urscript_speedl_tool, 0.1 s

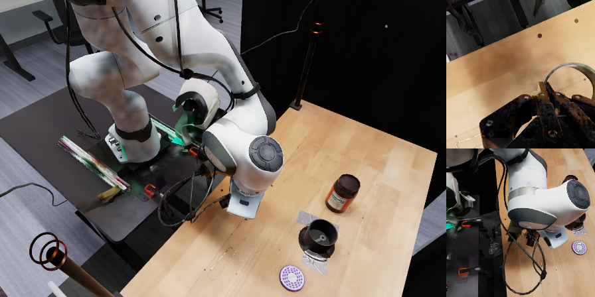R 39 689 415, -12 96 27, 87 -3 49, 4. Camera 762, 0 74 68, 100 0 0

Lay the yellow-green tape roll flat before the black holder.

speedl(in_tool([-0.072, 0.097, 0.041, 0.04, -0.01, -0.02]), a=5)
rq_move(254)
